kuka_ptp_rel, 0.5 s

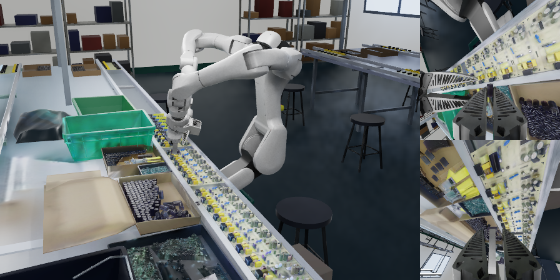R joints 23 -67 -121 -142 -102 34 7, 438 7 162, 35 58 -73, -92 34 -17, 52. L joints -27 45 129 -91 40 -55 3, 458 50 140, -7 -57 -82, 32 77 -56, 16. Camera 906 1753 826, -32 -88 -34, -94 34 0

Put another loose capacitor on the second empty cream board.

R: PTP_REL {A1 -2.88, A2 5.50, A3 0.42, A4 3.62, A5 0.89, A6 -1.93, A7 2.86}
R: GRIP(53.4)
L: PTP_REL {A1 1.81, A2 1.36, A3 -3.15, A4 -1.16, A5 3.22, A6 -0.01, A7 1.24}
L: GRIP(11.9)
